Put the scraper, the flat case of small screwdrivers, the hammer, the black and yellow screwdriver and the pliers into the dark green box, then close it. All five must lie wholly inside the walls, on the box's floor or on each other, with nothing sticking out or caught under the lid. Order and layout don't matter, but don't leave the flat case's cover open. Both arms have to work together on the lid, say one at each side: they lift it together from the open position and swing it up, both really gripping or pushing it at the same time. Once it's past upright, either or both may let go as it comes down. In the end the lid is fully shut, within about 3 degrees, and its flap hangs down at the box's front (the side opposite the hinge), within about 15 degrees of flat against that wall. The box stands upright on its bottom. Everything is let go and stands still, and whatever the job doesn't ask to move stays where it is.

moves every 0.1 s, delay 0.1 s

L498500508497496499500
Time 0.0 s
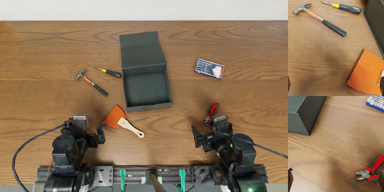C571 R559675283472557577594501534091 L451675284506556583600494497091

L496500517494492498500
L492503526489486496490
L488500531487481495490
L486493536488478495488
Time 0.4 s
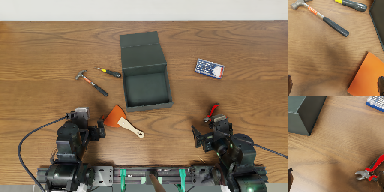C571 R559675283472557577594501534091 L451677289502564577600492504084

L486491539490477495493
L486490541491476495490
L486489542491476495493
L487488544492477496490
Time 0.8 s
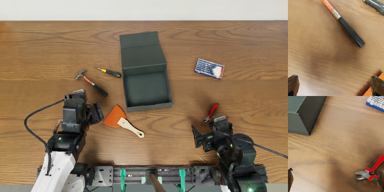C571 R559675283472557577594501534091 L447679301491577563596491526070

L487488544493477496493
L486491543492476496490
L486493542491476496493
L485493543491476496490
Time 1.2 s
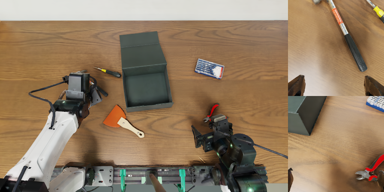C571 R559675283472557577594501534091 L445678313483587547589493546057

L484492542493476497493
L487493532497481498500
L488494527498483499493
L488495523497485499493
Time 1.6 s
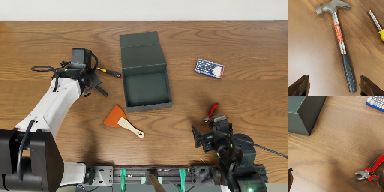C571 R559675283472557577594501534091 L443678324479592534579495561049

L487496525497486499500
L488497521497488499500
L490497516499490500500
L491497515499491500500
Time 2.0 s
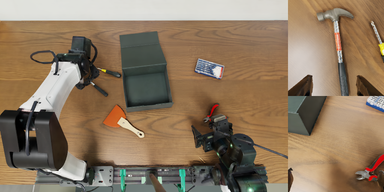C571 R559675283472557577594501534091 L441677330478594524571498570043

L491497513499492500500
L491498514499492500500
L491499513498492500500
L491499514498492500500
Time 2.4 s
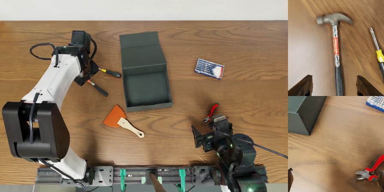C571 R559675283472557577594501534091 L440677333478595520567500574043

L492499512499494501500
L493499509501495501500
L493499505501496501500
L493499504501497501500
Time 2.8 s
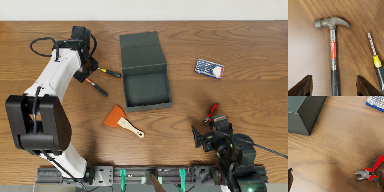C571 R559675283472557577594501534091 L440677335478596518565501576043

L493499504500497501500
L493499503500497501500
L494500504
L496500502
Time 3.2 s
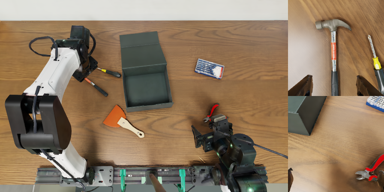C571 R559675283472557577594501534091 L439677336478596518563500577043

L498500501
hold
hold
hold
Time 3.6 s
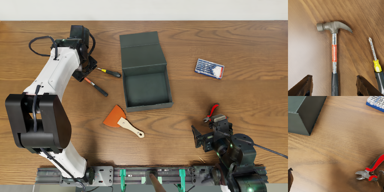C571 R559675283472557577594501534091 L438677336477596518562501578043

hold
L498515500
L496529499500499500500
L494540497
L494545490495499500500
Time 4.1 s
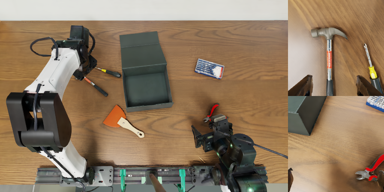C571 R559675283472557577594501534091 L437680339476595521562498579043

L496540491495499500500
L497530492497499500500
L498524493
L498521493
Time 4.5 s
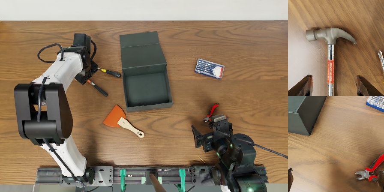C571 R559675283472557577594501534091 L436690339476595519561499579043

L498521492497500500500
L498520492497500500500
L499519492497501500500
L499518492497501500500
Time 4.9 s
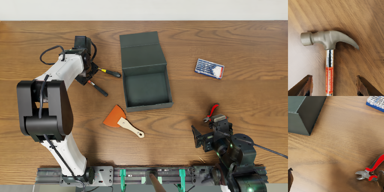C571 R559675283472557577594501534091 L435694340476595519560499580043

L499518492497501500500
L499517491497501500500
L499514491497501500500
L500511490497501500500
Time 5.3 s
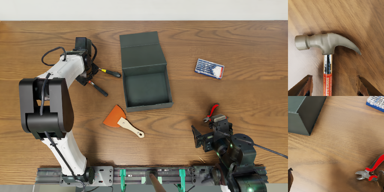C571 R559675283472557577594501534091 L434697340476595519560499580043

L500510491497501500500
L500509491497501500500
L500509491497501500500
L500508491
L501507493
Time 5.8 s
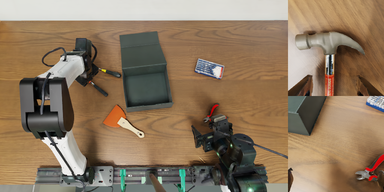C571 R559675283472557577594501534091 L434698339476595518560500580043

L501505495
L500502498
hold
hold
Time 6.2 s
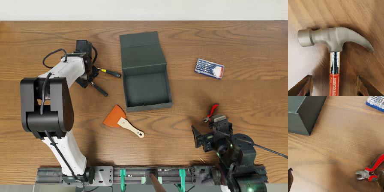C571 R559675283472557577594501534091 L434699338476596517560501580043

hold
L500501499500501500460
L501501499500501500460
L500501497499501500482
L501501497499501500492
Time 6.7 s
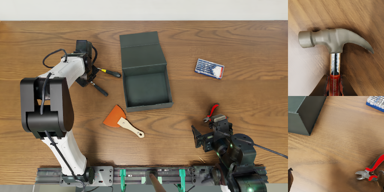C571 R559675283472557577594501534091 L434699338476595518560500580010

L501501498499500500492
L501501498499500500492
R501500501498504501500 L503486497
R503500502495508502500 L505471497
R504500502495508502500 L505470500
R507497505495514503500 L515463509504509499492
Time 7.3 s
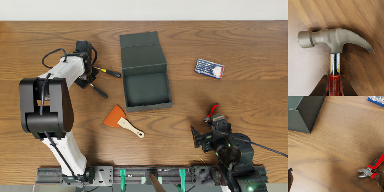C571 R559677282473561575595502532091 L434699334475596512560506580010

R508492508494518504500 L524455515506517498492
R510491509492522505493 L534448516506523498492
R513487511493526506493 L542443520507527497492
R512484512494527506494 L546443520508528497492
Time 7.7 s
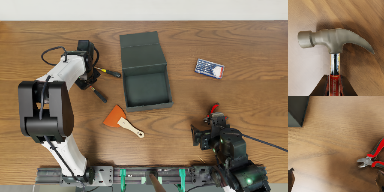C571 R560680282482570569598507519087 L439694331477597508571511570010

R511484512494527506500 L545445518507528496492
R511484513495527507500 L545447515506527496492
R510484513496527507500 L545448514506527496492
R508485513495526507495 L547450513507528495492
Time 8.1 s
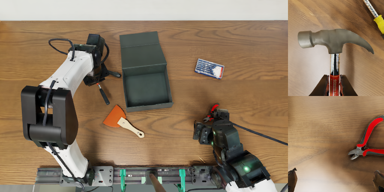C571 R563680284496578562599510494083 L451685330482598509587512548010

R507486513495525507495 L548452512507528495492
R507487512494525506495 L549455511506528495492
R507487511494525506500 L550457510506528494492
R507487512494525506500 L551461509506527494492
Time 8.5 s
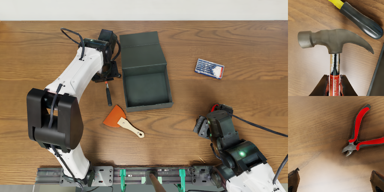C571 R564679285505585552595512471077 L463679330487599509597511521010

R508488513495526506500 L552465507505527494492
R507489514495526506494 L553470505503527494492
R507489514495525506494 L554475504502528494492
R506490513494525506495 L554484503501528495492
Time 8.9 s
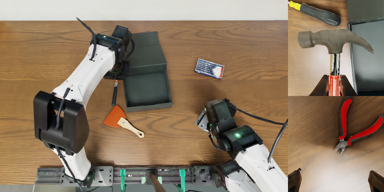C571 R567679286514592538585509448072 L476673329492599511599508494010

R505489513495524506500 L554490501500528495492
R503491513494524506500 L555491500499527495492
R503492513495523506500 L553490500499526495492
R501492512498517505500 L542488502501519494492
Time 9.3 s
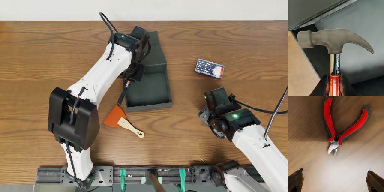C571 R569679288518596522570503429069 L490673327496600507594506467010

R501492511499515505494 L538488502501517494492
R501492510498514504494 L534488502501515495492
R501493511498513504500 L535488503502514495492
R501493511499511504500 L533489501502513495492
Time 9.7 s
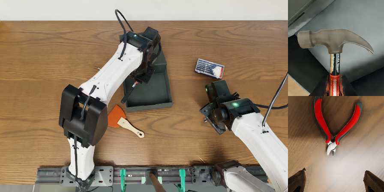C571 R570679289518597514559501419063 L497674326498600505587505451010

R501493510500509503500 L528488501502510495492
R500493509500507502500 L525487502502508495492
R500493509500507502500 L524487503502507495492
R501493509500507502500 L524487502502507494492
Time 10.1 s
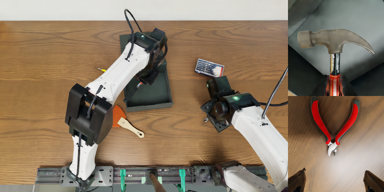C571 R570679290517598510553499415063 L502674326498600504582504443010

R501494509501507502500 L525488501502507494492
R501494509501506501500 L525487501502507495492
R500494509501506501500 L524487501502507495492
R500493509501505501500 L521488502502505495492
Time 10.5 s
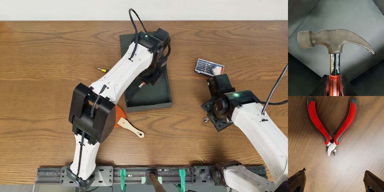C571 R570679290516598507549498413063 L505674325499600503579503439010

R501493509502504501500 L518487502502503495492
R501493508502503501500 L516487503502502495492
R501494508502502501500 L516487503503502495492
R500495506 L516487502503502495492
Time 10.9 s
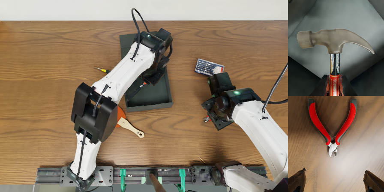C571 R570678291515599506547498412063 L506675325499600502578502437010

R500498503 L515487502503502495492
R500499502 L513489501502501495492
L508492501501501497492
L504495501
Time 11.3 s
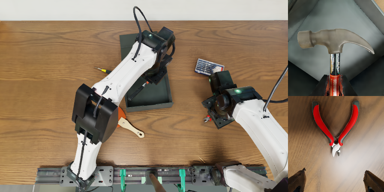C571 R570677292515599507546499411063 L509672326502600504577501436010

L502497500
hold
hold
hold
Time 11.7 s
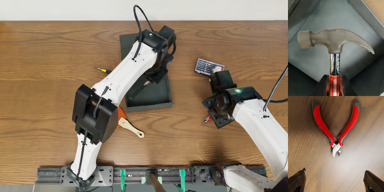C571 R570677293515599507546500411063 L510671326504600505577500436010

hold
R502509499 L502511502
R503518498 L506522504
R505528496 L508536506
R507537490496498499500 L508548506
R506532489496497499500 L503544501496500503492
R505532489496497499500 L498538497501499498492
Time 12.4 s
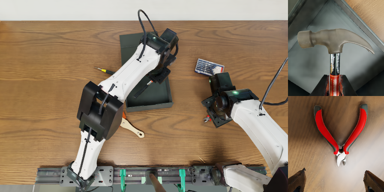C571 R572684295515598510544502410063 L514679330505600507576501435010

R505531491496497499500 L496530495506499494492
R504530489495497499500 L492518490506499494492
R504524488496498499500 L493502493507499494492
R503518489497498499500 L497494499509499493492
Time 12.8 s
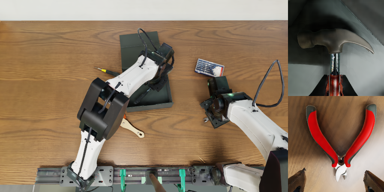C571 R573691295515598509545502411063 L513694328508599510576500435010

R502516490497498499500 L497495500507499493492
R502515490496498499500 L495499497505499495492
R502514490496498499500 L495500497504499496492
R503513490497498499500 L496498498504499496492
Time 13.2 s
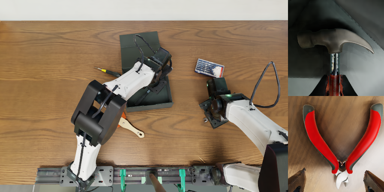C571 R573694296515598509546501411063 L514697328514598517576500434010

R503513490497498499500 L496496499505499496492
R502513489497498499500 L496498499505499496492
R502512489497498499500 L495498498503499497492
R502510488497499499500 L494497498502499498492
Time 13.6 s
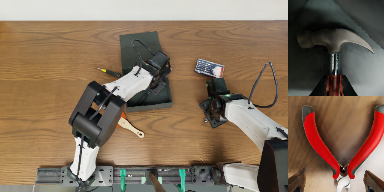C571 R573696296515598509546502411063 L514698329517596521575501434010

R502509488497499499500 L495496498
R502508488497499499500 L495496497
R502508489497499499500 L495496497
R502508489497499499500 L495496497
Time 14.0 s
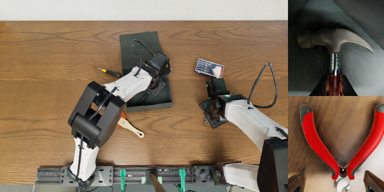C571 R573696296515598509546501411063 L514698329518596522575501434010

R502506491 L496497498
R501503495 L498496500
R501501498 L499496501
L499496501
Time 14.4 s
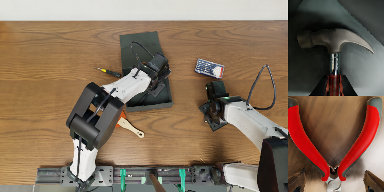C571 R573698293515599507546499411063 L514698327518596522575500434010

L499496502
L499497502
L499498502
L499499502
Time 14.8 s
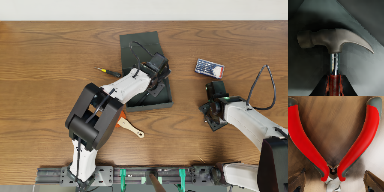C571 R573698293515599507547499412063 L514697327519596522575500434010

L499500502
L499500502
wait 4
R500500500500500500460 L500500501500499500514
R500500500500500500460 L500500501500499500514
R500500500500500500460 L500500501500500500511
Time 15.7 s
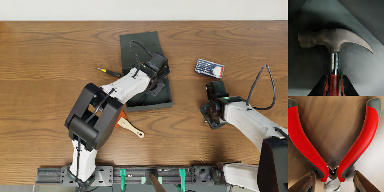C571 R574698293516599507547499412035 L513697328519596522576500435017

R500500499500500500472
R500500500500500500473
R500500499500500500473
R500492500 L502487502
R500485500 L503474503
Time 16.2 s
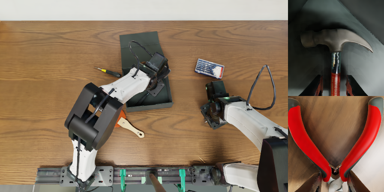C571 R574698293516599507547499412029 L513697328518596522576500435022

R496478503501498500490 L504459505
R492472512504497501490 L505450507503500498500
R488467521506495501490 L505448507503500498500
R489473521507496501490 L504465505
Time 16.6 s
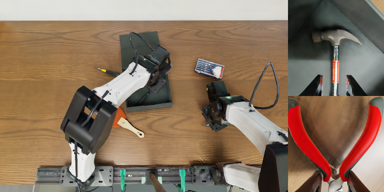C571 R574694290516599502547494412029 L513686328518596521576500435022

R481475522507492502490 L497475506500494499500
R473474522505488502490 L489480505497489499500
R466470526506485502490 L483484507497482498505
R463470527506484502490 L481487510498477497505
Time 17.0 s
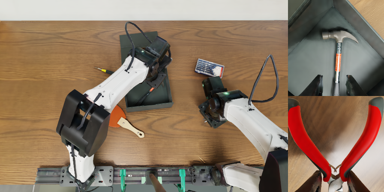C571 R569689293516599505555495417029 L511677329517596521580499440023

R463472524504484502490 L480492509496475498505
R463474522503484502490 L479495508495473498500
R462475522503484502490 L478496510496473498500
R461475522503483502490 L477498509496472498500
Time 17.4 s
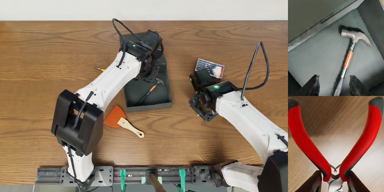C571 R558682298514599509568497427029 L505674332515597521592494461029

R461476522503483502490 L477498509496472499506
R461478521502483502490 L477497509496472499506
R460480520502483502490 L477497510496472499506
R459482520502483502490 L476499510496472499500
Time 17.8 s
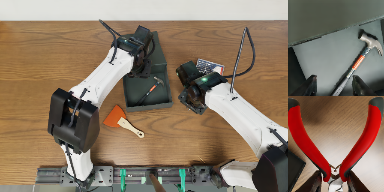C571 R547676303512599511580497440029 L498673334512597520599490488035

R458483520502483502490 L476501510495472499500
R457485519502482503490 L475504509494472500500
R457487519502482503490 L476506509494472500506
R457488517501482503490 L476510509494473500506
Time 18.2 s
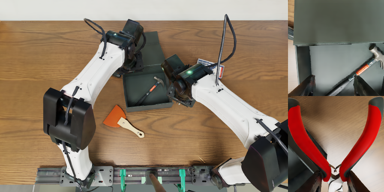C571 R536673308510599514589497454029 L490670337510598520598487516039

R456490517501482503490 L476514508492473500505
R454492517501482503490 L475517508491473500500
R454494517500482503490 L476519508491472500500
R453496516500482503490 L477519507491472500500
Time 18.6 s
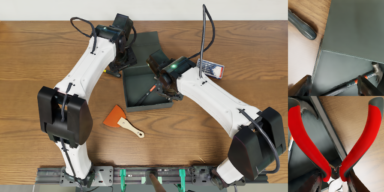C571 R525672312508599515596497471029 L482669340507598518589485543045

R453497515500482503490 L477518507491473500500
R453496515501481503490 L477518507491473500500
R453496514501482504490 L477519507491473500500
R456496513500483504490 L479520506491475500500
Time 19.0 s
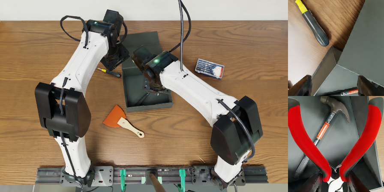C571 R513674317506599516599496487028 L474670343505599515573486566045

R465495509500486503490 L485520504492480500500
R469495508500488503490 L488519503493483500500
R471495507500489503490 L489519502493485500500
R472495507500490504490 L490518502493487500500
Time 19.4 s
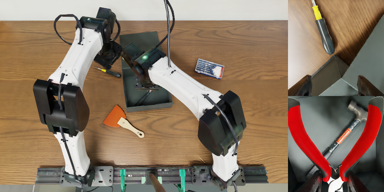C571 R505674321504599516600496500028 L469671345504599513558487580045

R474496504500491504490 L491519501493489500500
R477495503500493504490 L493519500493491500500
R480495501500495503490 L496518499493494501500
R481495501500495503490 L496518500493494501500
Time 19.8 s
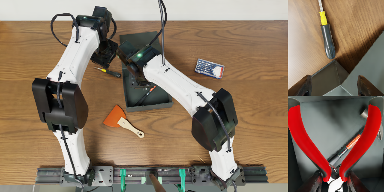C571 R501675322503599516600496507028 L466671346504599511549488587045

R480495502500495503490 L495519500494493500500
R479495503500494504490 L493520500494492500500
R479495503500494504490 L492520499493491500500
R482495501500495504490 L495520498493494500500
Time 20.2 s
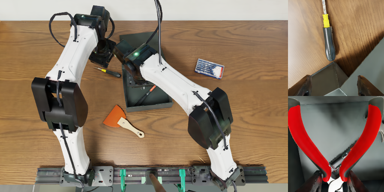C571 R499675323502599516599496510028 L464671347504599511543489590045

R484495499500496504490 L498519499494497501500
R486495498500497503490 L500518498494498501500
R486495499500498504490 L500518498494499501500
R486495499500498504490 L500518498494499501500
